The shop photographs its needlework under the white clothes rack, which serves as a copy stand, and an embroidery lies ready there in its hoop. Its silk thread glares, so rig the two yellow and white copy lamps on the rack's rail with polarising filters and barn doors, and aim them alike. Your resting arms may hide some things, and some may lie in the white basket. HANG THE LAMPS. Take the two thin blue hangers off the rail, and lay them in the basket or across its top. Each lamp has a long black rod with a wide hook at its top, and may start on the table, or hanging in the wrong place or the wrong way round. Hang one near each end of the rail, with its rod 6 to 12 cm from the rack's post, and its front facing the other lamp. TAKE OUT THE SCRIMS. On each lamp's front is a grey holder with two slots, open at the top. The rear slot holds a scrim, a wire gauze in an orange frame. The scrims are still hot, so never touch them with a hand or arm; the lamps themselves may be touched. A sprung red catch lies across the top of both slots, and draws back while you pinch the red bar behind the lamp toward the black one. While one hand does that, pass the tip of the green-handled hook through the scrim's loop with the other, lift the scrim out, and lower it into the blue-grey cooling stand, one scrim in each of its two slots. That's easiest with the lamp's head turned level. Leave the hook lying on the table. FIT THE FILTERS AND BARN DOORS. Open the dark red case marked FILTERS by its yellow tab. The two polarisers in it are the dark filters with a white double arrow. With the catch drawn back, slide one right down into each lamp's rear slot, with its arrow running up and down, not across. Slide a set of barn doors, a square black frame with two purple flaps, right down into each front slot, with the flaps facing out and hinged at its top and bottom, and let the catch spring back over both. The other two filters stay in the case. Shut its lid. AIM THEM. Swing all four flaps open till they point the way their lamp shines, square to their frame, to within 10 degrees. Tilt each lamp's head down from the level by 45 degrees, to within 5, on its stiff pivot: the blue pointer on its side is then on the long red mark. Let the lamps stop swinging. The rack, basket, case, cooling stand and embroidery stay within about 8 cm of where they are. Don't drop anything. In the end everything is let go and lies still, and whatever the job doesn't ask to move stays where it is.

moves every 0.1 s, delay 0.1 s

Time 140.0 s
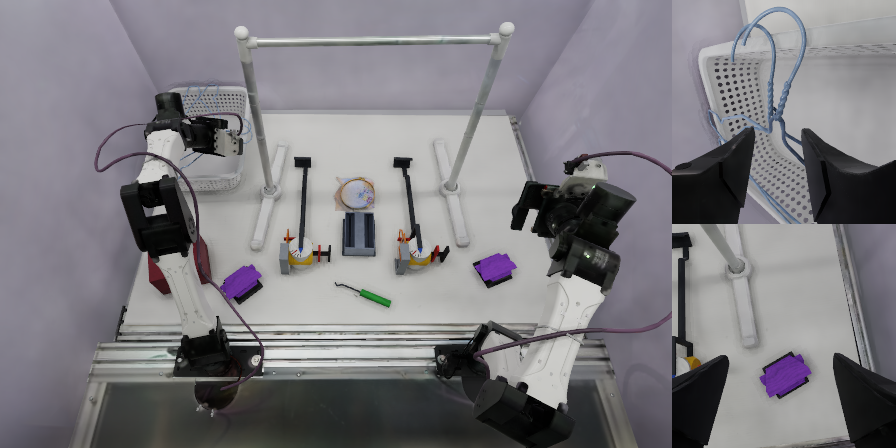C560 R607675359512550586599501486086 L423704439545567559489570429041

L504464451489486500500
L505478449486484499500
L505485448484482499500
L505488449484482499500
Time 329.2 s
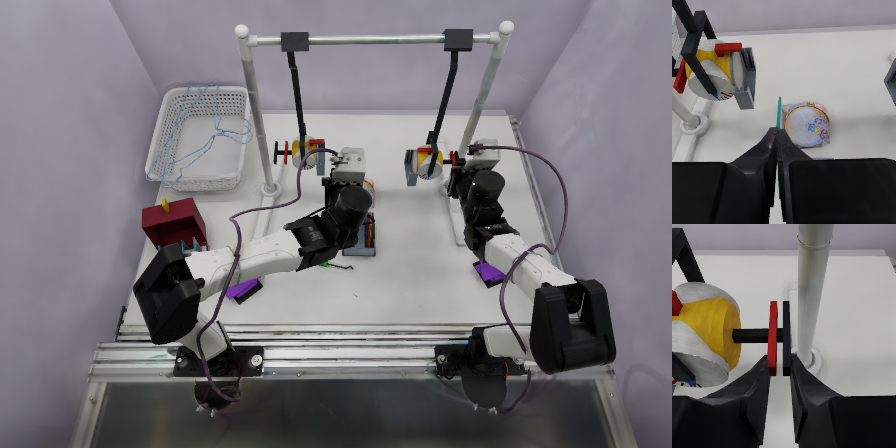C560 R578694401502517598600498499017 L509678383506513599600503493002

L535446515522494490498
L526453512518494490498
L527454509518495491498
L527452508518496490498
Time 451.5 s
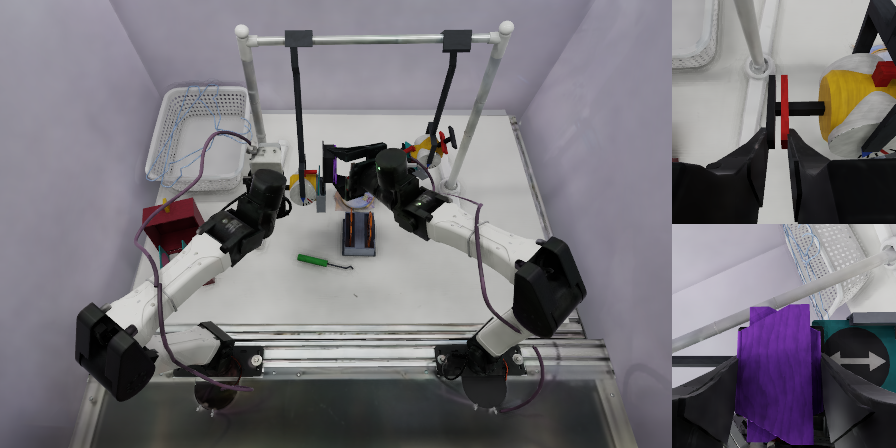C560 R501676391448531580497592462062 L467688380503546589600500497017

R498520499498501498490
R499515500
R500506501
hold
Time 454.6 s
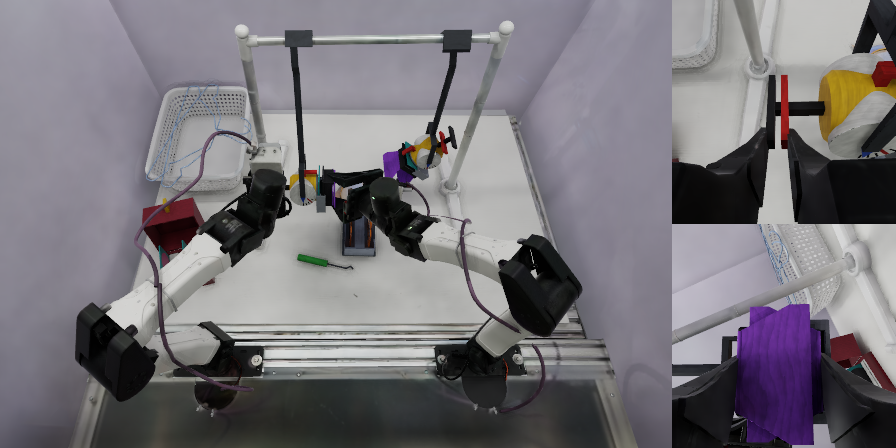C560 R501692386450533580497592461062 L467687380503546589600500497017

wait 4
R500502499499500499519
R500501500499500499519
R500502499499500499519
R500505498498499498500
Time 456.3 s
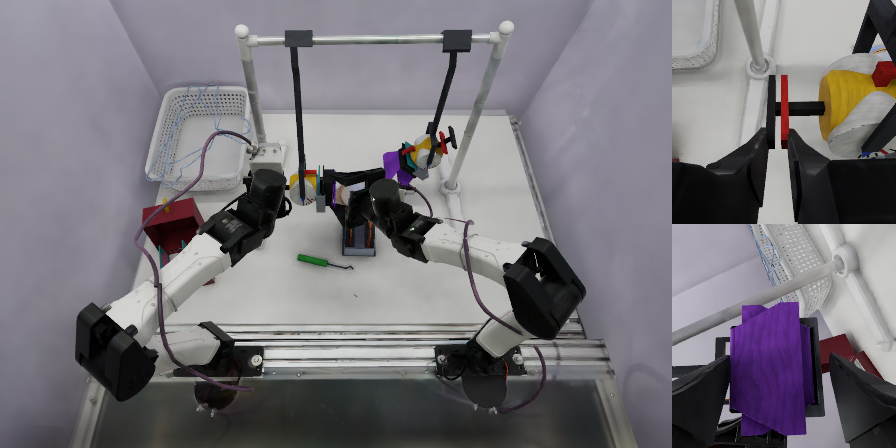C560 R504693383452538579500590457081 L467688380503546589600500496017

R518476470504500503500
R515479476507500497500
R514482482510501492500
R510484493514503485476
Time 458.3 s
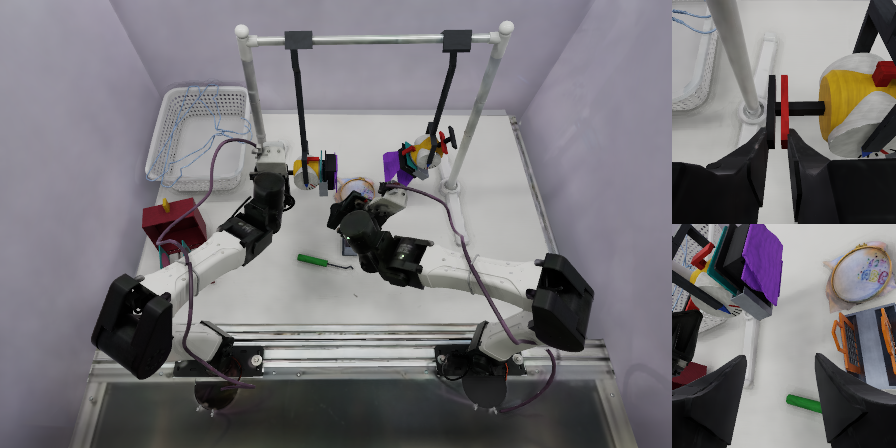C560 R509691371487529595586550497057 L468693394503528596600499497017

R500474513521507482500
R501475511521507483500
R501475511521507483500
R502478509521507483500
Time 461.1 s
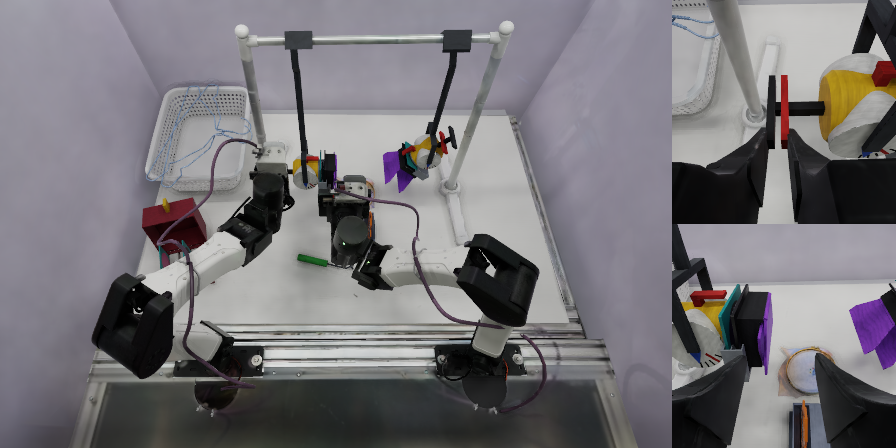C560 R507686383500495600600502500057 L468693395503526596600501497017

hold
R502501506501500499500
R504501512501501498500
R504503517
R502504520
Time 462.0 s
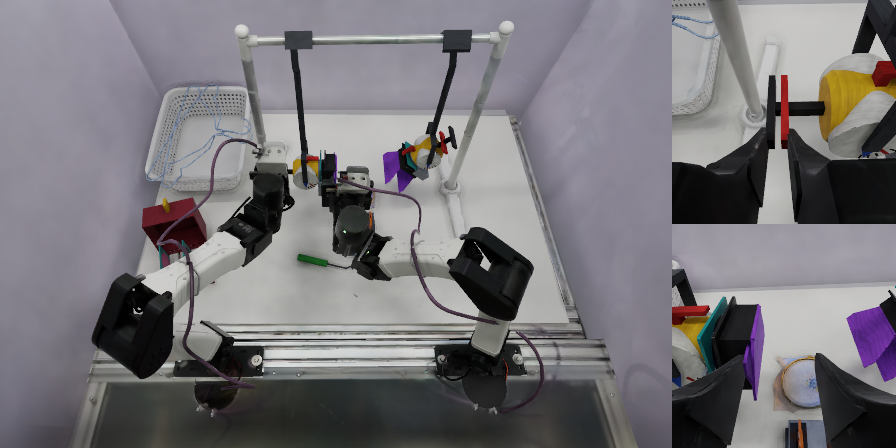C560 R509687390502494600600503498057 L468693395503526596600501497017

hold
hold
R508500497
R516500496
R523502495
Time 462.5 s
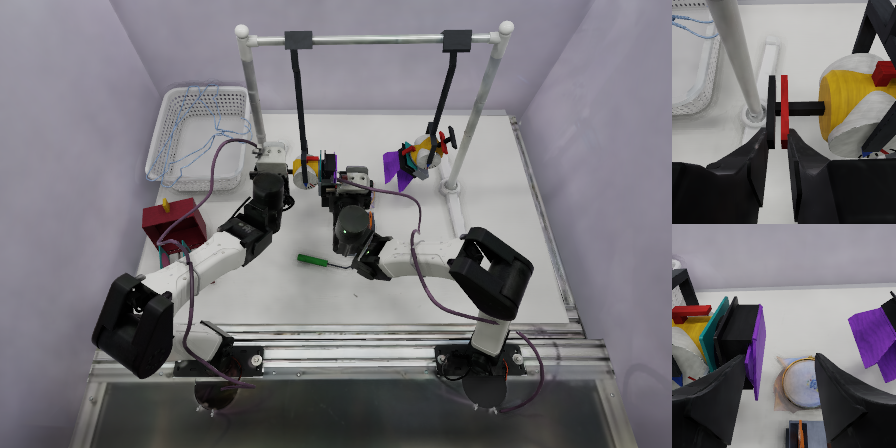C560 R509687390501494600600502499057 L468693395503526596600501497017

R529503495
R530503495
R532508496 L498501500
R530509497500504500500 L495500500
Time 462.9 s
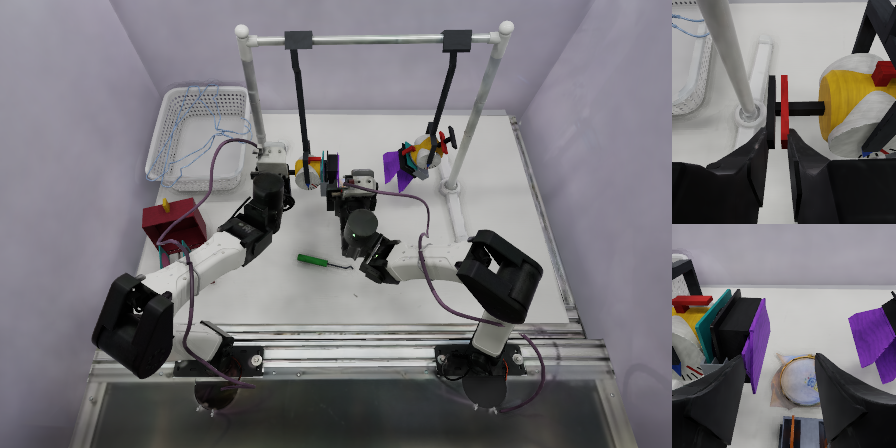C560 R511688388494493600600502506057 L469693394506527596600498494017

R529514497499506498500 L494500500501498503490
R527517498498507497500 L494500500501497503490
R524518497498507497500 L495500500
R520515497498506497500 L498501500
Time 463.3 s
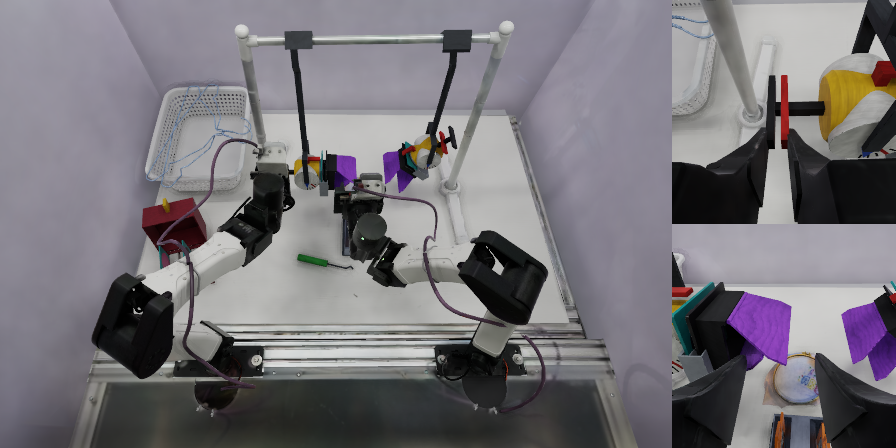C560 R515691388496493600600502504057 L468693395503526596600501496017

R518515497498505498500
R517515497498504497500
R516518497499504498500
R515519497499504499500
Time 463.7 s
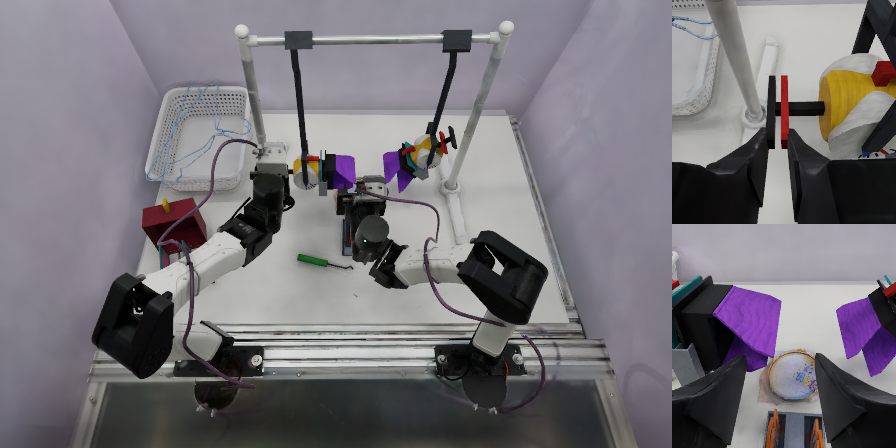C560 R517692388497493600600502504057 L468693395503526597600501497017

R513517497499504499500
R512515498499504498500
R512513498498504498500
R512513498498504498500
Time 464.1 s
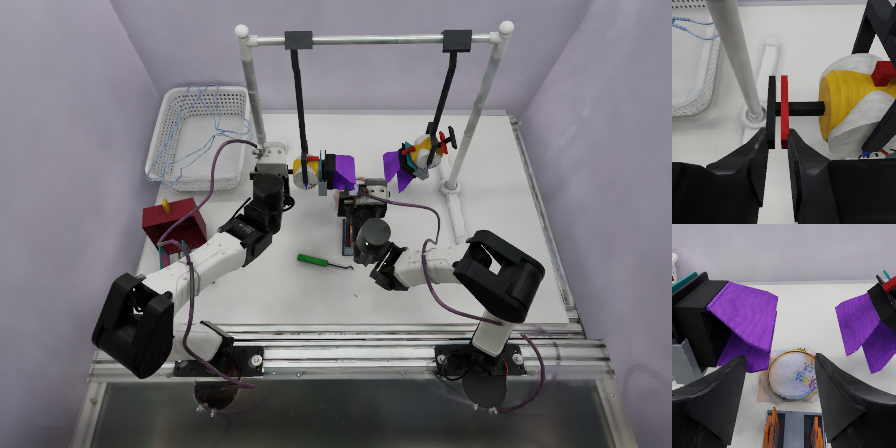C560 R517693388497492600600504503057 L468693395503526597600501497017

R512512498498504497500
R512513498498504497500
R511511498498503497500
R508508499498502498500
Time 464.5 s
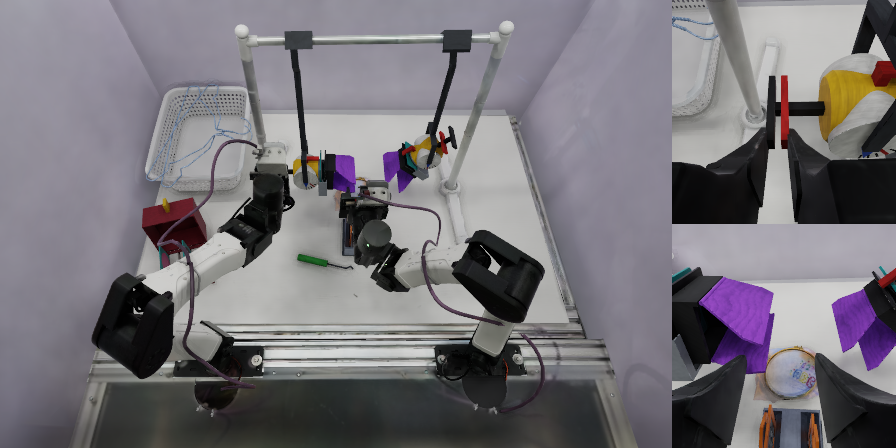C560 R519695387499493600600503501057 L468693395503526597600501497017

R504504500
hold
hold
hold
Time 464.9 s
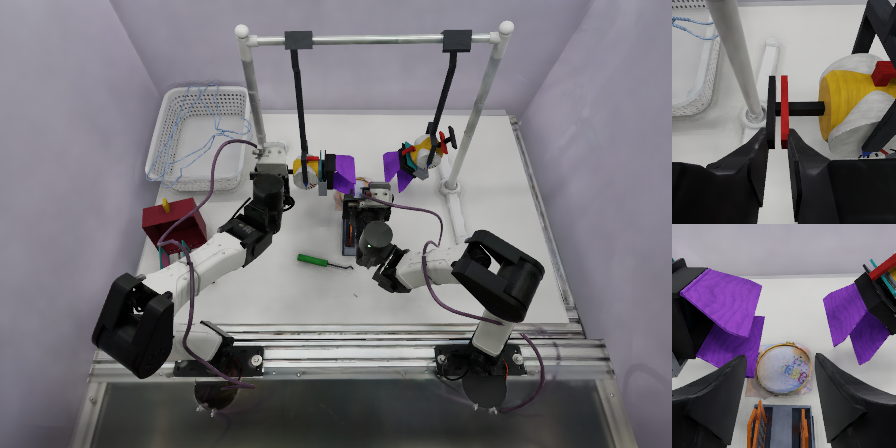C560 R520697387500494600600502500057 L468693395503526597600501497017

hold
R498487501501500500500
R498474503501500501500
R499466505
R500456506503500503500
R502459506503500504500
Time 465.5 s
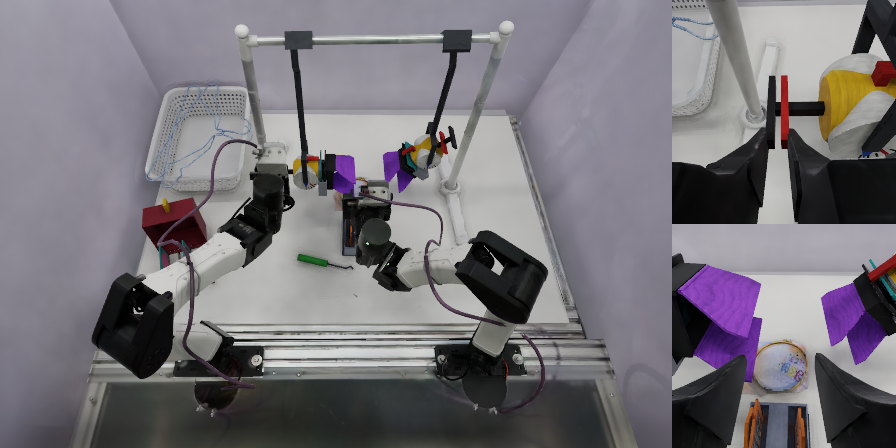C560 R521694388501495600600499499057 L468693395503526597600501497017

R504470505502500502500
R503480504
R500483503
R497481502503498503500
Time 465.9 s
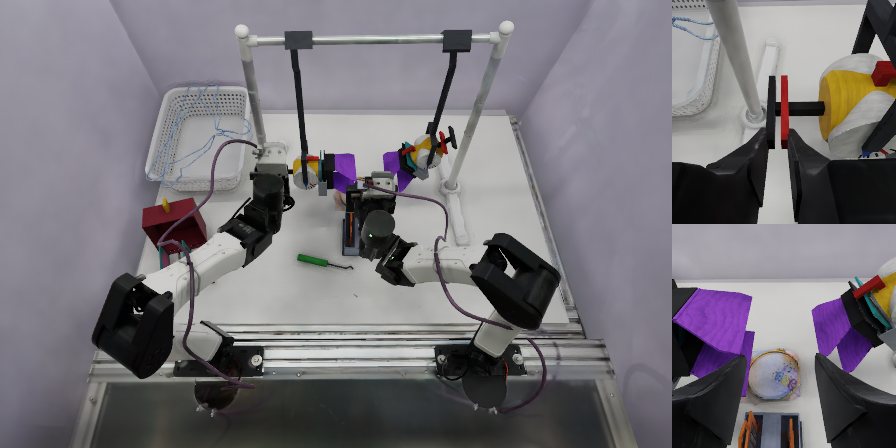C560 R523691389503497600600498497057 L468693395503526597600501497017

R496479501503498504500
R495479501504498504500
R495479501504498504500
R495479501504498505500
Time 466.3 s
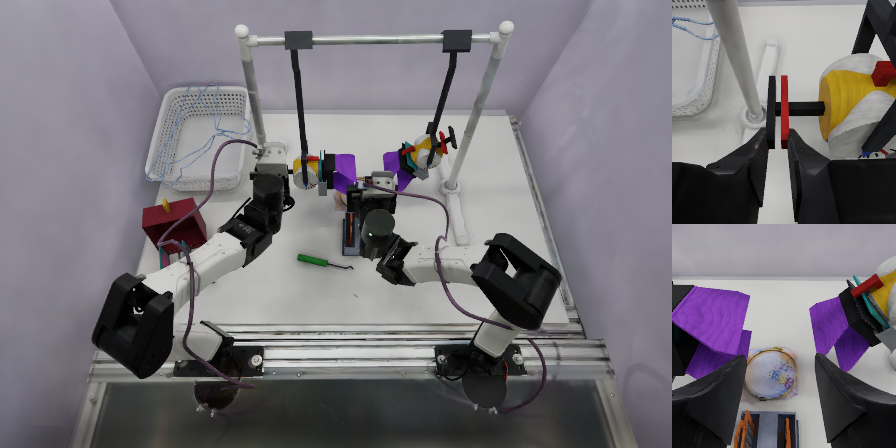C560 R523690389503497600600498497057 L468693395503526597600501497017

R496483501503498504500
R498490501502499502500
R498496501
R499501501
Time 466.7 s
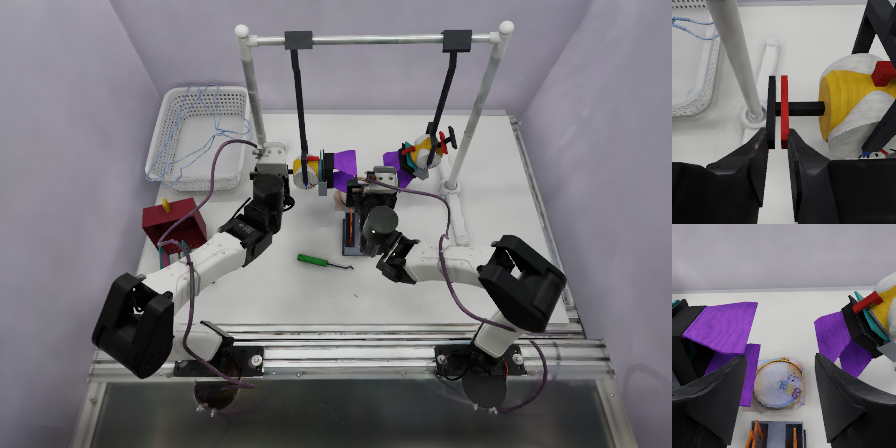C560 R522686389502494600600501499057 L468693395503526597600501497017

R499503500
R500503500
R500503500
R500503501
R500503500
R500503500
R500503500
R500503501
R500503500
R500501501
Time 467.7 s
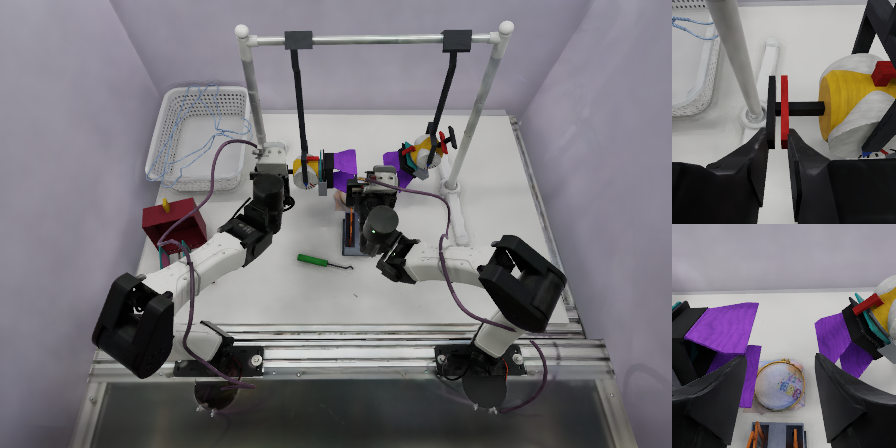C560 R522685389501493600600501499057 L468693395503526597600501497017

R501499501
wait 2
R500502488499500498500
R500505474498500496500
R502503465498500496500
R505502459498501497500
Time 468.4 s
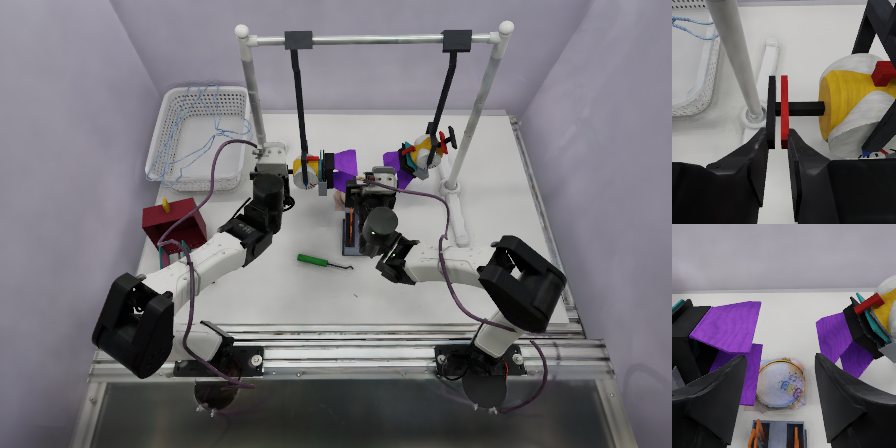C560 R521686386499494600600499501057 L468693395503526597600501497017

R508496469498502500500
R508494481498504502500
R508501485495504500500 L502493496499500498490
R506508484493503499500 L504486492499500497490
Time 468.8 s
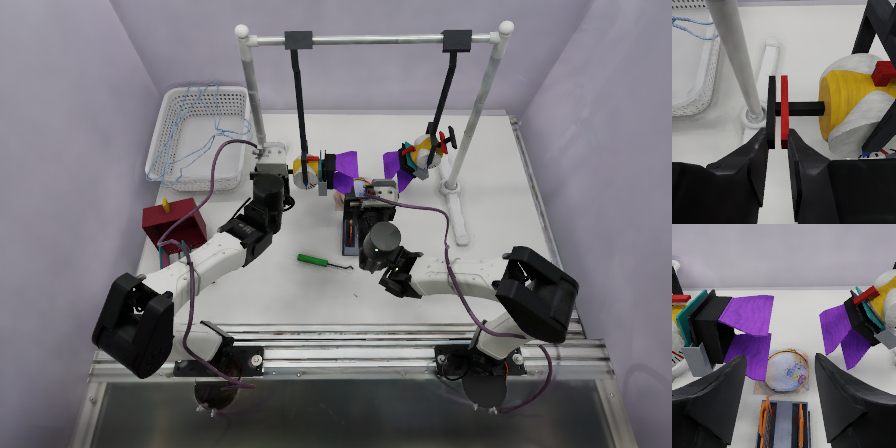C560 R521683379500493600600501501057 L468693395503526597600501497017

R503512479491502499500 L503484485497500497490
R502513476491502500500 L501483480495500498490
R501517474490502500500 L499481477493501498490
R502519474491503500500 L499481477493501498490
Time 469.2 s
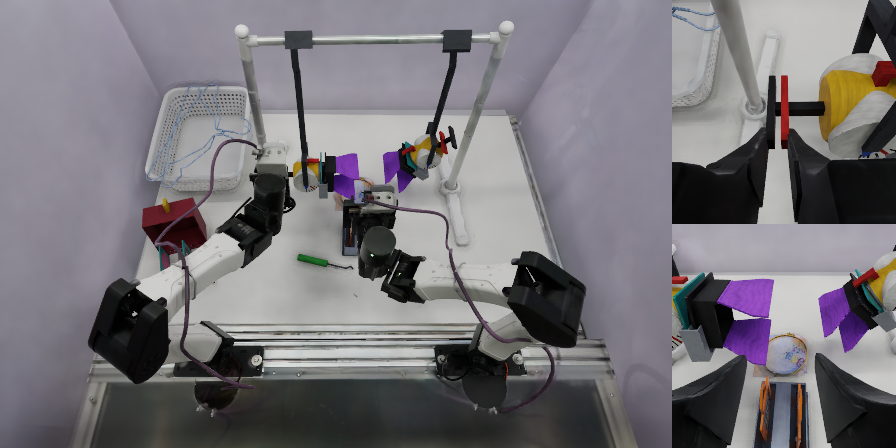C560 R519686373498501600600500502057 L468692391502531595600500498017

R504516479492503500500 L500482481495501498490
R505513482494504500500 L501483483496501498490
R506509485495504500500 L501484486497501497490
R505507486496504501500 L501484487497501497490
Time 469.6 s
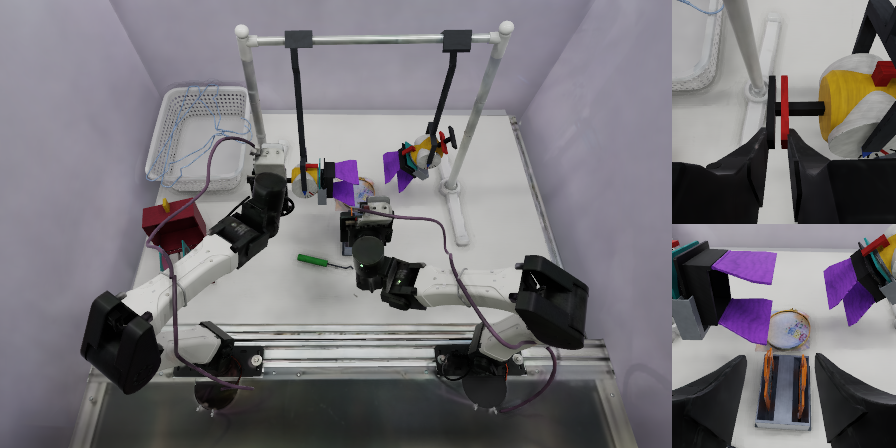C560 R518692368498508600600499502057 L468690386502537593600501498017

R505504487497503501500 L501484488497501497490
R506502489498504501500 L501485490498501497490
R507501492498504501500 L501489493498501498490
R507500494498504501500 L500493494498502499490
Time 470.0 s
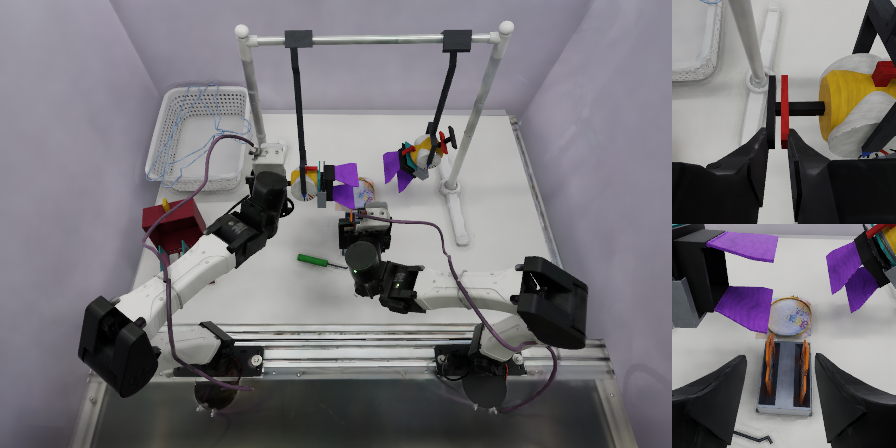C560 R518694366498511599600498502057 L467689384501540592600501498017

R508501495498504501500 L499496495497502499490
R508500495499503501500 L499497495497502500490
R507498496500503501500 L501497495497502500490
R507496496500503501500 L502497495498503499490
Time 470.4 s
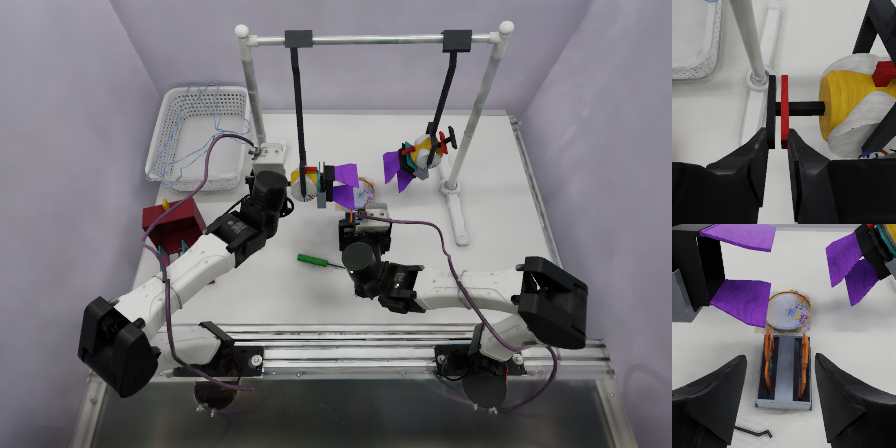C560 R518695365499513599600498502057 L467689383501541591600501498017

R507496496500503501500 L502497495498503499490
R507496496500503501500 L501497496498503499490
R506495496501503501500 L502497495498503499490
R505495497501503502500 L502496496
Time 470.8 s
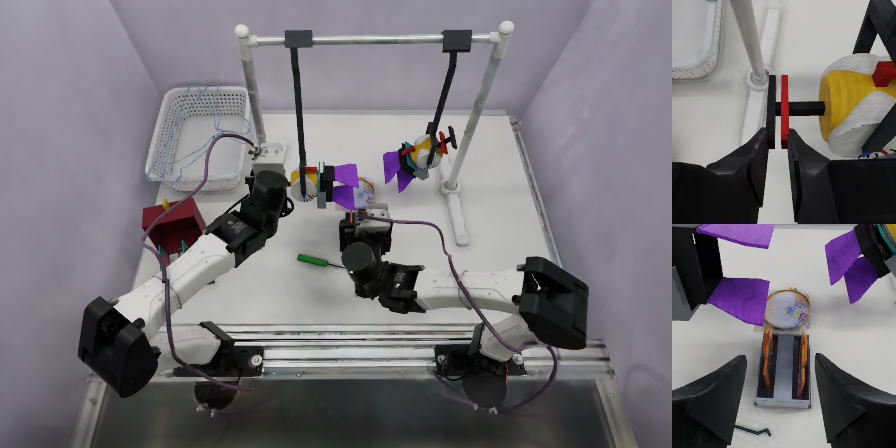C560 R519695365499514599600499501057 L467689383501541591600501498017

R504496498 L501496497
R503499499 L501498498
L501498500
L501499500
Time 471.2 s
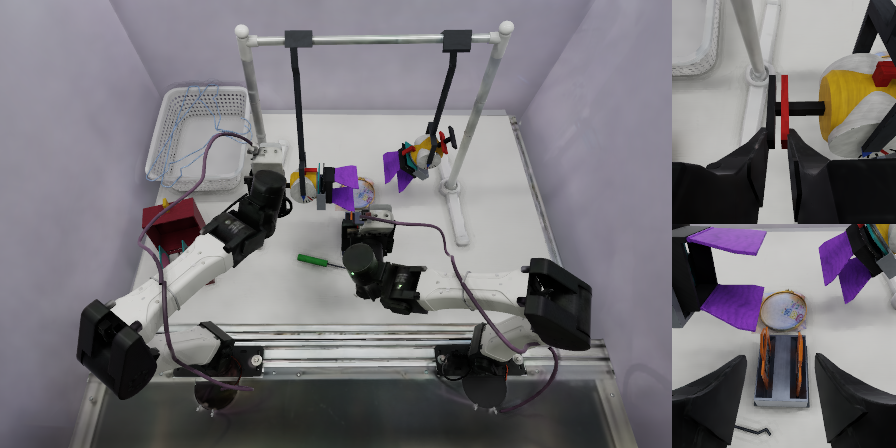C560 R520694364501513599600500499057 L467688382503543590600500497017

hold
hold
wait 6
R500509509500499498500
R501516516499500497500
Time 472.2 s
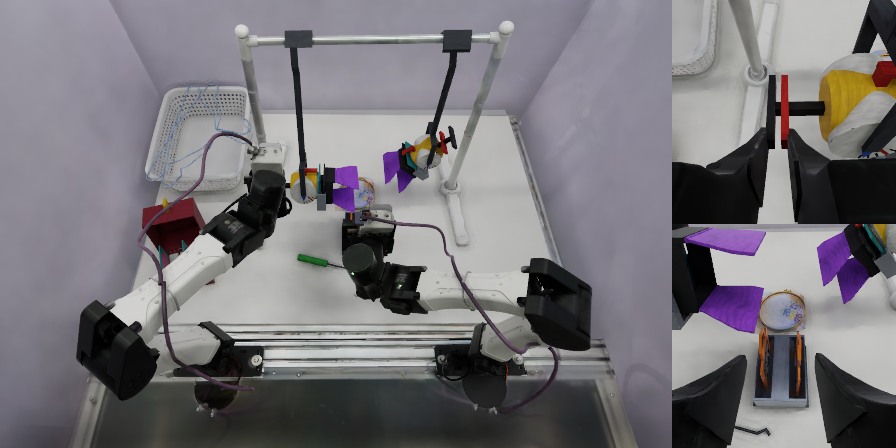C560 R520694364501513599600500499057 L467689382503543590600500496017

R501518517499500496500
R499517518499499497500
R495511515500498500500
R494508511
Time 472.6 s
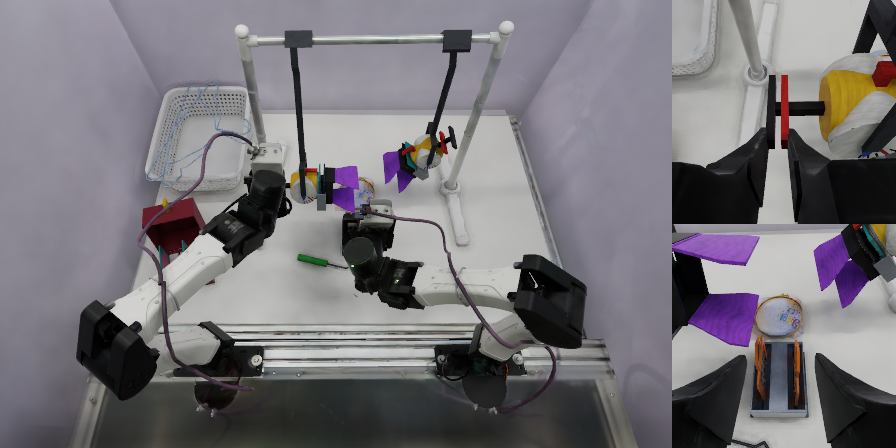C560 R520695369503512599600501496057 L467689382503543590600500496017

R495508507
R496509505
R498509504499498498500
R498510504499498497500
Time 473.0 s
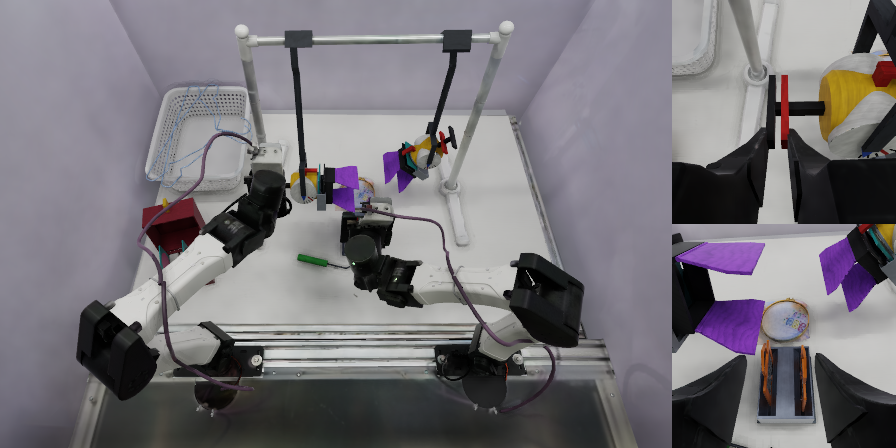C560 R519695370502511599600504497057 L467689382503543590600500496017

R498510504499498497500
R499500504499499498500
R501489505500499500500
R503488505500500500500
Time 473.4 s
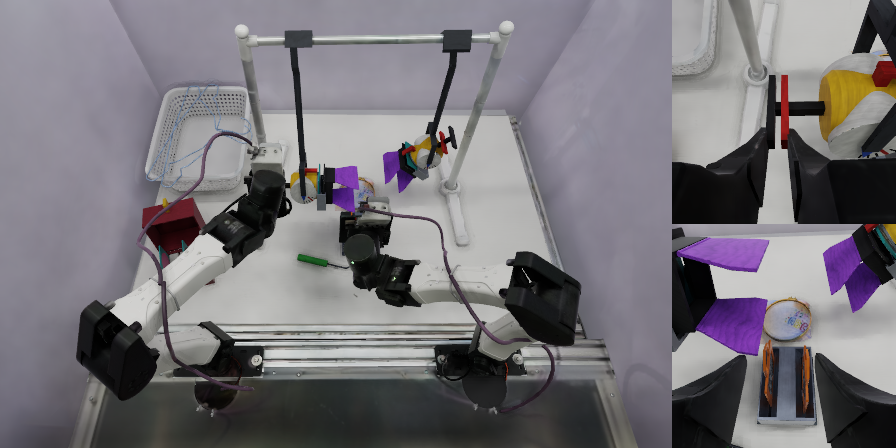C560 R519696371501512599600502499057 L467689382503543590600500496017

R503490505500500499500
R503492503
R503492501
R502492500
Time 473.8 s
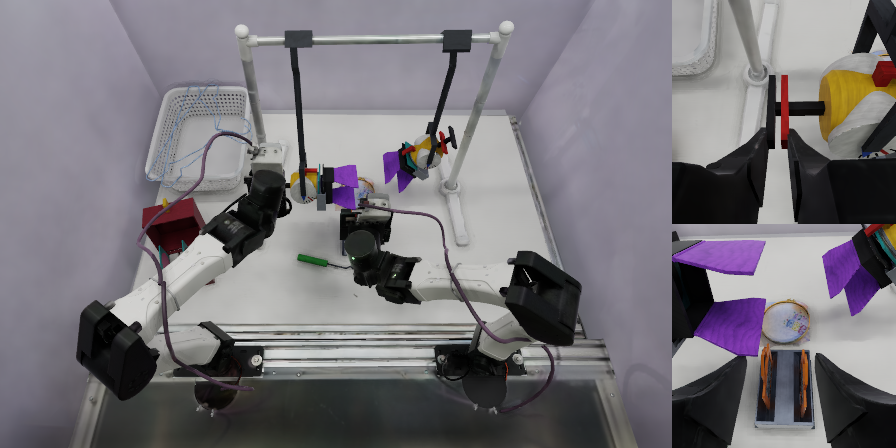C560 R519696372501512599600501499057 L467688382503543590600500496017

R502492500
R502492500
R502492500
R502492500
R502492500
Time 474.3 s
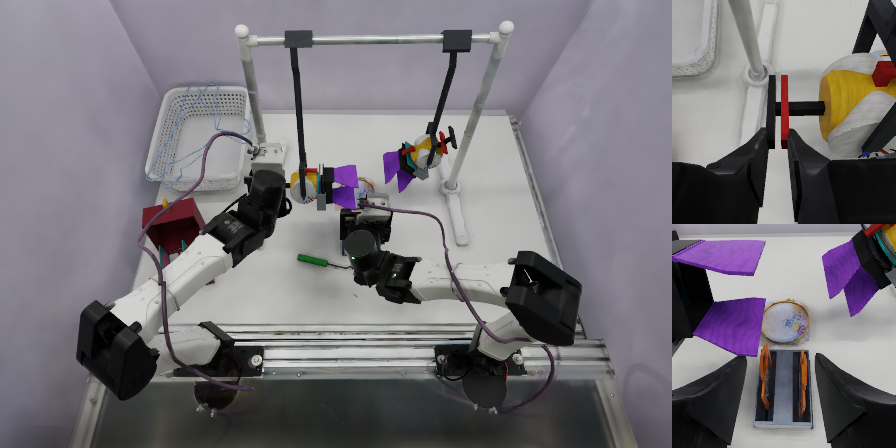C560 R519695372501512599600500499057 L467688382504543590600500496017

R502494500
R501497500
hold
hold
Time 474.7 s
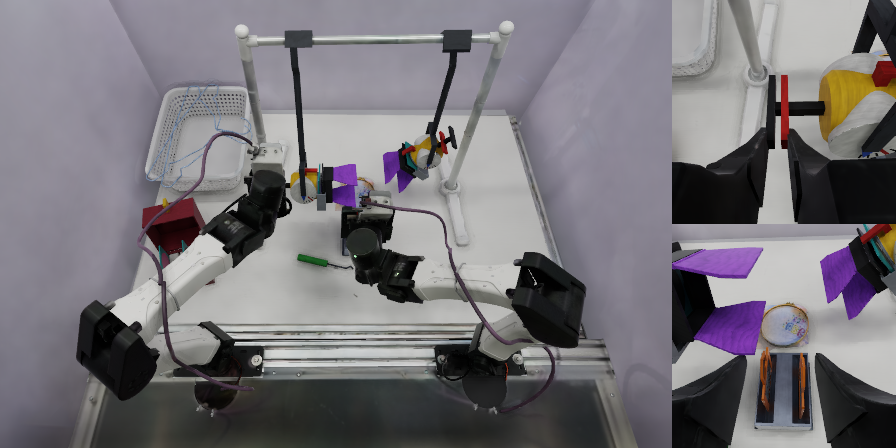C560 R519693372501512599600501499057 L467689382504543590600500496017

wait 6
R500504488
R501506476
R501497463
R502489453500501501500
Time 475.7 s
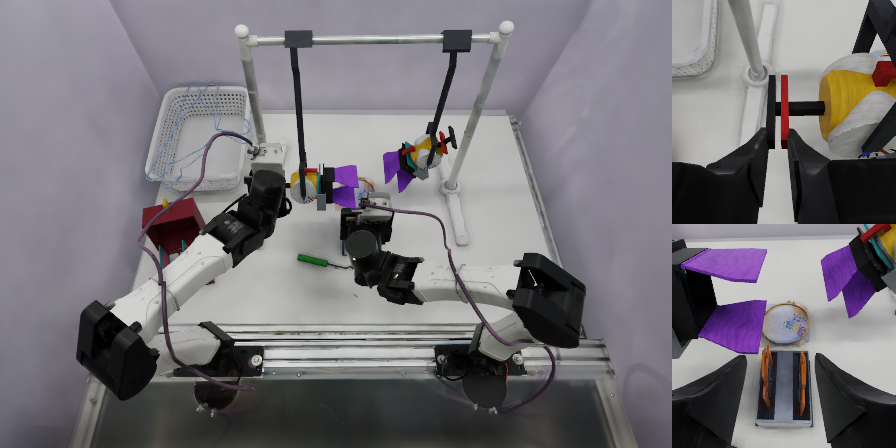C560 R518692368500511599600502500057 L467688382504543590600500496017

R507479451
R510471454500504500500
R512471465499505499500
R515479473499505495500
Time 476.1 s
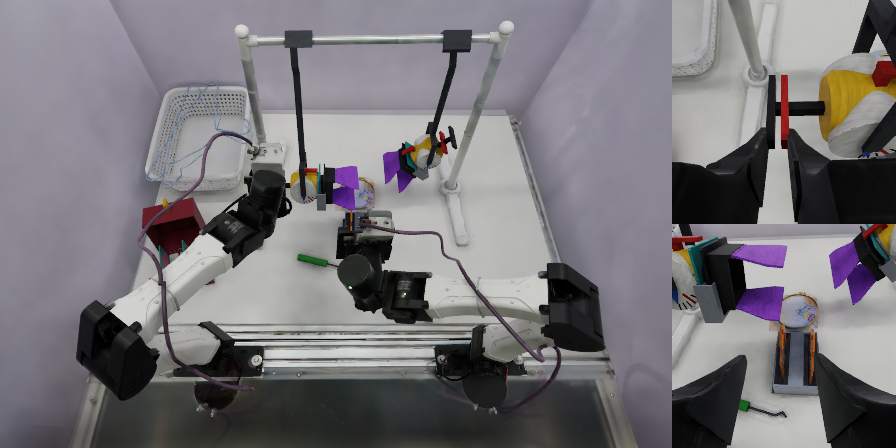C560 R515682353496511599600507503057 L467688382504543590600500496017

R518495486499505493500
R517506492500505492500
R513510496500504493500
R509506497501503496500
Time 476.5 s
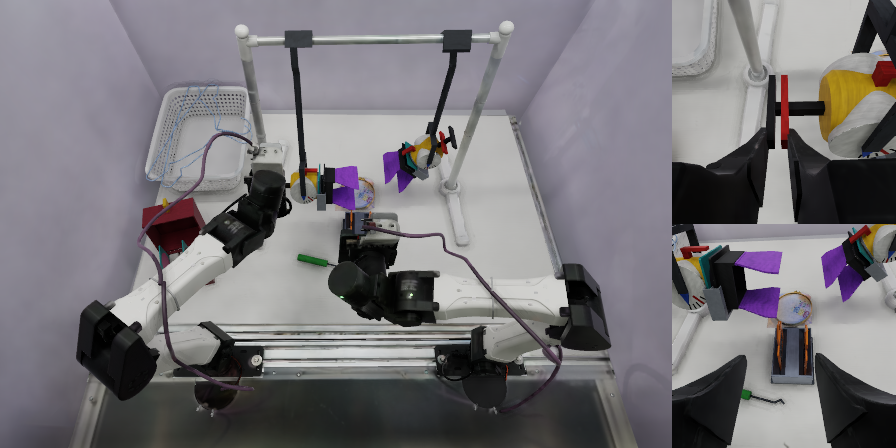C560 R518680350499514599600503500057 L467688382504543590600500496017

R506503498501502497500
R504503498502502498500
R503502498
R502502499
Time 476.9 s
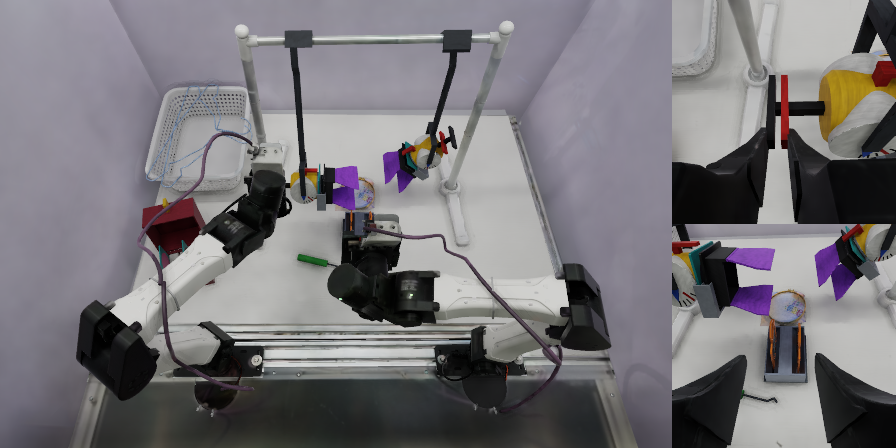C560 R519680350501513599600502499057 L467688382504543590600500496017

R502504500
R501504500
R501505500
R500505500
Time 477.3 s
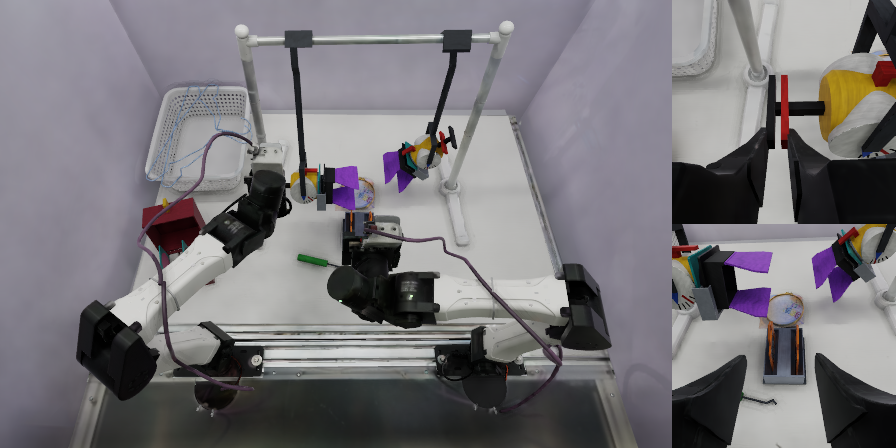C560 R519679349502512599600502498057 L467688382504543590600500496017

R500505500
R500505500
R500504500
R499502500
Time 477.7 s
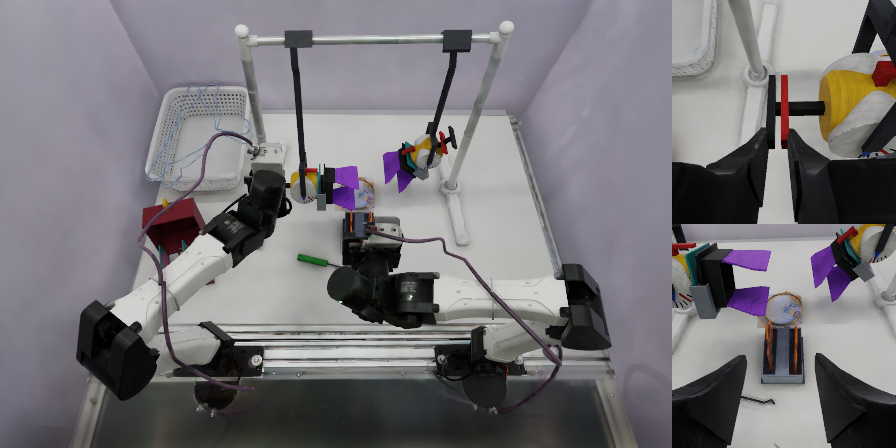C560 R520680349502512599600501498057 L467688382504543590600500496017

hold
hold
hold
hold
